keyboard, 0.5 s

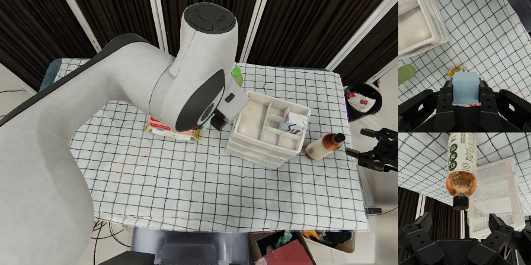R 496 638 223, -56 59 58, -72 0 -69, 85. L 16 533 248, 0 100 1, -67 1 -74, 30. Camera 861, 0 93 37, 100 0 0

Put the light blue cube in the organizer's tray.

L> d58 r4 w18 x30
